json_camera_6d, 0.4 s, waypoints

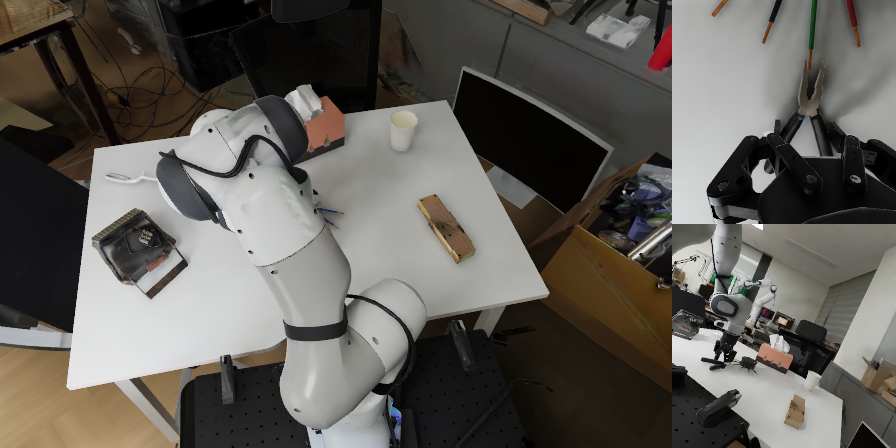R -92 105 1351, 0 61 79, 100 1 -1, 65. Camera 1146, 0 -61 -79
{"arm": {"position": [-0.092, 0.105, 1.351], "rotation": [0.013, -0.791, 0.611, 1.000, 0.008, -0.011], "gripper": 0.065}}

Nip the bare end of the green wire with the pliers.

{"arm": {"position": [-0.093, 0.105, 1.347], "rotation": [0.009, -0.790, 0.612, 1.000, 0.007, -0.005], "gripper": 0.015}}
